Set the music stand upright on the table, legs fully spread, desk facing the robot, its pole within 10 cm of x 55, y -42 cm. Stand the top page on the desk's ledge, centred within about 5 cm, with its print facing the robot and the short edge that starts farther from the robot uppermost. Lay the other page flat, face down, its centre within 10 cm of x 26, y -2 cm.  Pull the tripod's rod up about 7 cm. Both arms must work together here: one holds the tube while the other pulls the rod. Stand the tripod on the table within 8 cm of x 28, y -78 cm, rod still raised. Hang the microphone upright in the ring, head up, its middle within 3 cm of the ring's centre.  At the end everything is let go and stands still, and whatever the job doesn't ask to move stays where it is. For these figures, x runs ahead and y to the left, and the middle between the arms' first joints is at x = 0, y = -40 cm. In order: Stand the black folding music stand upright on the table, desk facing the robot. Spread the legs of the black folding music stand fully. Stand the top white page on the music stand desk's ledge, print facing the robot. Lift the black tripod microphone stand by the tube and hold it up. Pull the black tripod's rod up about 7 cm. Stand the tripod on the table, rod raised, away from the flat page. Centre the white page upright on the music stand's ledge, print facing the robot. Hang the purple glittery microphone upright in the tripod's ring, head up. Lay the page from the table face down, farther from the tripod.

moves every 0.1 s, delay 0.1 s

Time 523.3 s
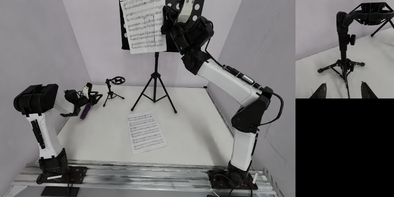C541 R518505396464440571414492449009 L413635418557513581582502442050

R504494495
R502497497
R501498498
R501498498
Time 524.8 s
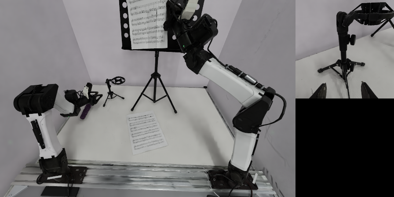C541 R519503395465438570414492450009 L413635418557513581582502442050

R497504503
R497504502
R497503502
R498503502
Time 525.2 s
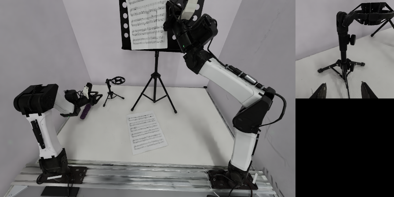C541 R519504395465439571414492450009 L413636418557513581581502442050

R498503502
R500504509501502499492 L504501507501503499500
R503505517502505499492 L508503515503507498500
R505506525503507499492 L514504527505512496500
R507507532504510499492 L521502534507516495500
R507507534505510499492 L525496530508516495500
R508505532506511499492 L527492522508515495500
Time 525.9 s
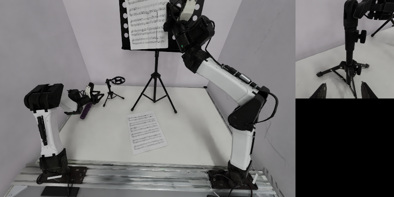C541 R521506404469438572410494456009 L414640429564509576577500436050

R510502529506511500492 L529489515507514496500
R512500527507511500492 L529489514506513497500
R512500527507511500492 L528491514505511497500
R512502528507511500492 L526493514505510497500
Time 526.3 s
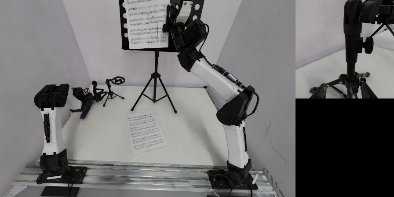C541 R523507411474435572407496463009 L419639433570504571571501430050

R513504526505511499492 L525496512504509497500
R512507524503512499492 L524497512503509497500
R514508518501512498492 L520495507503507498483
R517506512500513499492 L515493503503506499483
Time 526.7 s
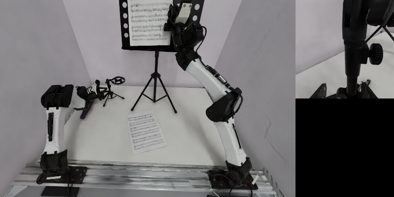C541 R527506417483431570404496473009 L423640438574501568568500426045

R519507510499513498492 L512493499502505499460
R523504506499514499492 L510493499503504500467
R528496499501514501492 L509493500503503500479
R532486492503513502492 L508493500503503500488
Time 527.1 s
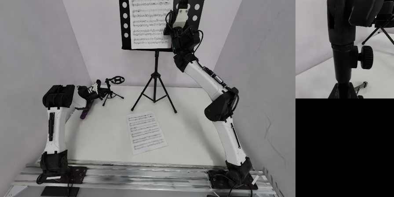C541 R529512421488434575401499483009 L425640437575501566566500425013

R534485492503513503492 L507494500502503500488
R532487492503511502492 L507494500502503500488
R529489492502510501492 L505482497502502500490
R527491492501509501492 L503471494
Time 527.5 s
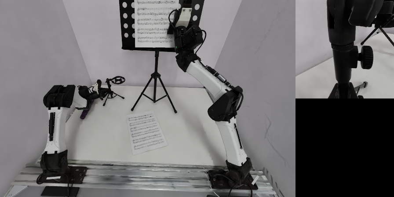C541 R534511421494434575400499491009 L426640437576500565565500424013

R525489492502508501492 L500459488
R522490493502507501492 L499446482
R517491493502505501492 L499446482503500500490
R514492494502504501492 L499450473505500500490
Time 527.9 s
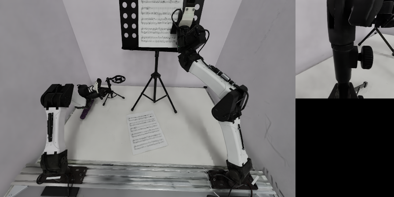C541 R539511421499435576400498497009 L427632434577501564564499423013

R513492493502504500492 L499463464504499500490
R514491493502504500492 L500477456
R513491494502504500492 L501477453
R513490494502503501492 L501472453506499500490
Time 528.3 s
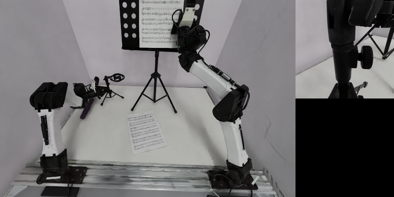C541 R539511420500435576400498498009 L428628424577503564564495423013

R511491494502502501492 L501470450508499501490
R511491494502502501492 L500472463509499501490
R511491494502502501492 L502475464509500501490
R511491494502502501492 L504478462508501501490
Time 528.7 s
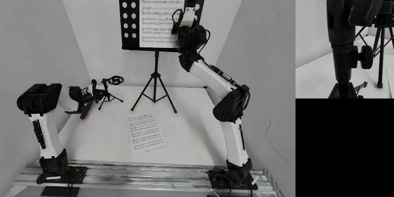C541 R540511420500435576400498499009 L429624411577502564564497423013

R510491494502502501492 L507482453506501501490
R507493494 L505481463507501501490
R503497496 L511478465508502501490
R500501499 L517481465508504500490
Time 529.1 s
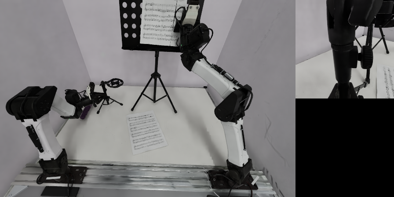C541 R543508418502434575400497501009 L431622401578502563563497422013

R498505501 L522487457506505500490
R497506502 L516488467506503500490
R496506502 L518486469506504500490
R497505501 L520486470506504500490
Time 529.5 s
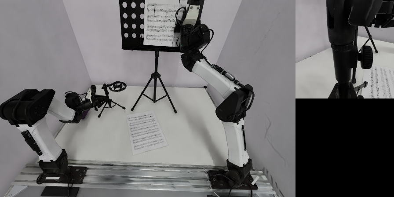C541 R543509418503433575400497501009 L438621391582501557557498418013

R497505501 L527489464505506500490
R497505501 L521489472505504500490
R496504501 L520489474505503500490
R496505501 L519491474504502500490
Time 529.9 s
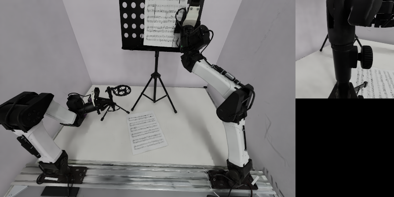C541 R543510418503433574400497501009 L447620381588500548548499412013

R496505501 L524492468504503500490
R496505502 L519493475504502500490
R496505501 L520495477503502500490
R495506501500500499492 L521498480502501500490
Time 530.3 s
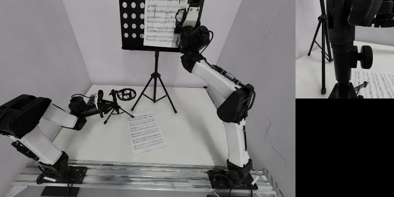C541 R543510418503433574400497501009 L456618372591499541541500409013

R495506501 L527499477502501500490
R495505501 L521499481
R495506502 L521499484502499500490
R494507502 L522500489502498500490
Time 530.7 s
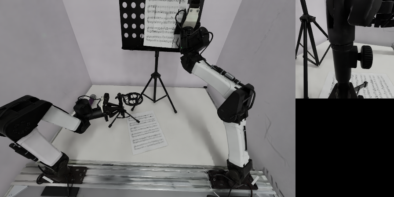C541 R543511418503433574400497502009 L465618365594499534534499406013

R494507502 L529500488502498500490
R494506502 L523500490502498500490
R494506502 L524502496502497500490
R494507501 L527502502503495500490
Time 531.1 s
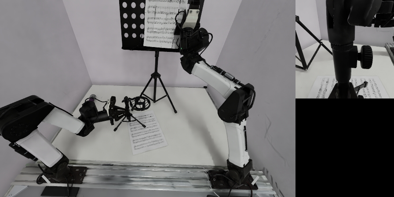C541 R543511418503432574400497502009 L476620359595501530530498405013

R494508501 L535501503504495500490
R494506501 L528495503505496499490
R494506501499500499492 L527492505506496498490
R494507501 L528493507506495498490
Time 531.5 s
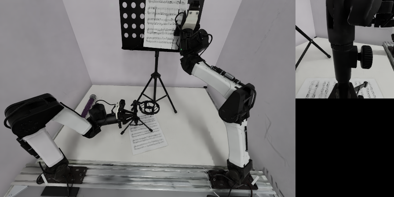C541 R543512418503433574400497502009 L486622356596502527527497404013

R494508501 L536495508506495498490
R494507501 L529494505506496497490
R495506501 L529493504506497497490
R495505502 L529492506506496497490
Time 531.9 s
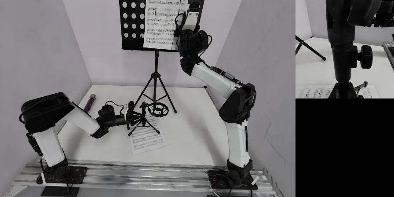C541 R544513418503432574400498503009 L497625354597504525525496403013

R495505502 L537489507507496496490
R494504502 L528489505507496496490
R494504502 L527491504506497497490
R495504502 L523493506505496497490
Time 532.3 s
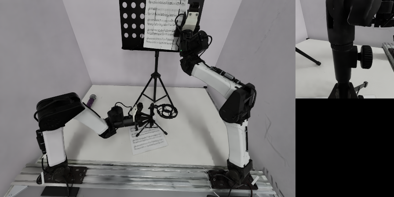C541 R544513418504432574400497503009 L509626353597503523523497403013

R495504502 L525491508506496497490
R495504502 L523491507505496497490
R495504502 L519491504505497497490
R496504503 L511489506505497497490
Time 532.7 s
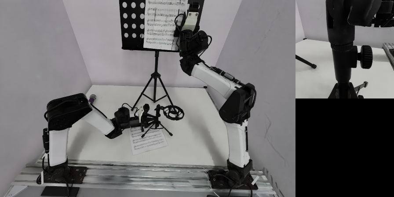C541 R543513417504433574400497503009 L516628353597503523523497403013

R497504503 L508488508505496497490
R498504503 L507488508505496497490
R498503503 L508488507505496497490
R498503503 L509488506505497496490
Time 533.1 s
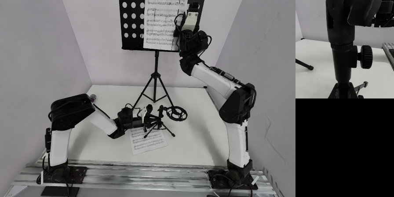C541 R543513417504433574400497503009 L519628353597503523523497403013

R498503503 L508489505505497497490
R498503503 L508488506505497497490
R498503502 L506487506505497496490
R498502502 L503486507506496496490
